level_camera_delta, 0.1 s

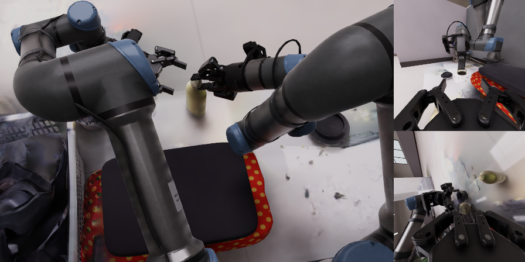R 4 942 710, -76 56 32, 50 83 -26, 31. L -46 953 726, 93 11 -36, -36 0 -93, 88. Camera 1213, 0 86 51, 100 0 0

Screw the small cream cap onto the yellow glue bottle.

R499506508495503491469 L497516509500500503500
